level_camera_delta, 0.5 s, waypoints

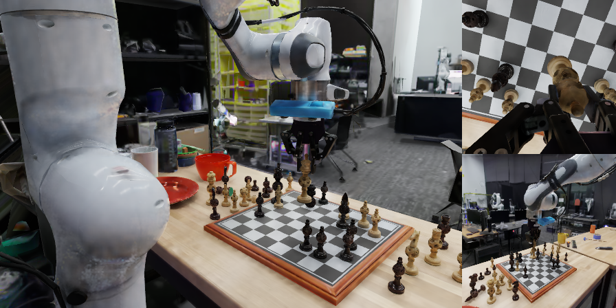R 185 231 746, 1 100 0, -85 0 53, 27. Camera 396, 0 25 97, 100 1 0

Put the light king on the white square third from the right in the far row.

R615477527500500501473
